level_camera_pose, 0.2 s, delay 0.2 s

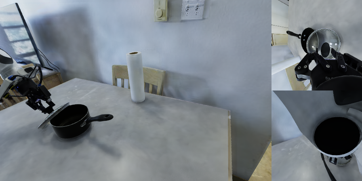R -448 345 527, 59 78 -22, -79 61 7, 59. Camera 435, -4 47 88, 100 8 0
R388586382559578478421561507059

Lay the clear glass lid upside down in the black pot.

R389574381537591484410540516059
